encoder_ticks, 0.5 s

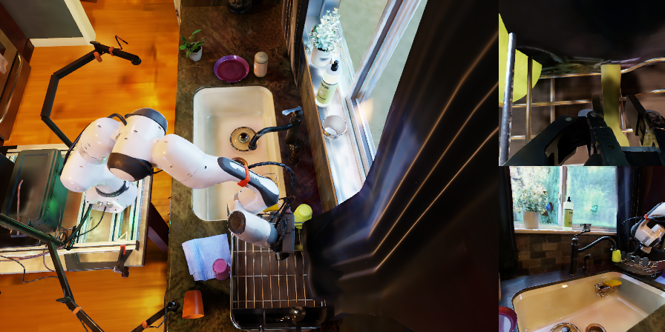R joints -18 35 -1 -105 59 169 109, 706 -274 67, 58 -5 -81, -8 -100 0, 30. Camera 522 -549 1284, 3 45 -89, 100 -3 2
1844,2442,2040,858,2720,3975,3286,30

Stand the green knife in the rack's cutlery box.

1845,2438,2039,854,2719,3974,3287,0
